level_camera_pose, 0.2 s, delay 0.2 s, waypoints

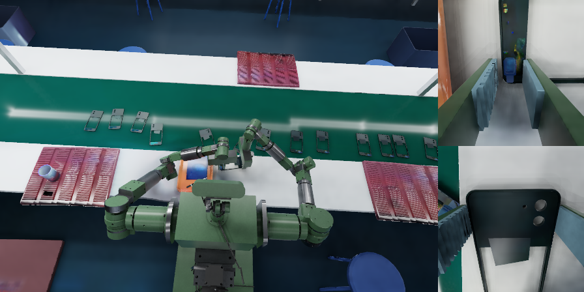R 168 1233 609, 0 100 0, 13 0 -99, 74. L 43 1226 568, 0 100 0, 99 0 13, 23. Camera 1247, 2 87 50, 100 -2 0
R542808402500600500513500401074 L511806392500600500599500513023

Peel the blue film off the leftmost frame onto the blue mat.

R542808402501600499512499401057 L511807392500600500599500513023
